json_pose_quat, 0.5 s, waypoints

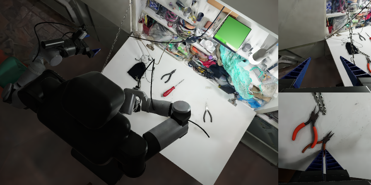R 181 -55 13, 11 2 -99, 24 -97 0, 8. L 340 319 197, 78 -22 -59, -27 -96 -1, 103. Camera 60 -203 1276, 17 13 -98, 58 -81 0
{"right": {"position": [0.181, -0.055, 0.013], "rotation": [0.006, -0.991, -0.123, -0.055], "gripper": 0.008}, "left": {"position": [0.340, 0.319, 0.197], "rotation": [0.060, 0.882, -0.122, 0.451], "gripper": 0.103}}

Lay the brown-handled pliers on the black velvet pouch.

{"right": {"position": [0.169, -0.073, 0.027], "rotation": [0.004, -0.991, -0.123, -0.047], "gripper": 0.000}}
